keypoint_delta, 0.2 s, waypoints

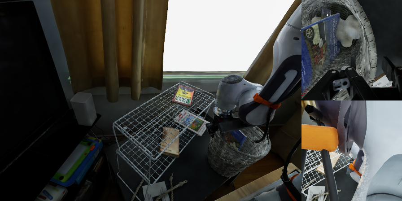R 389 599 503, 17 99 2, -98 17 -13, 48. Camera 869, 4 61 79, 100 -6 0

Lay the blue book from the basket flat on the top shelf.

R499494499505500500496502499
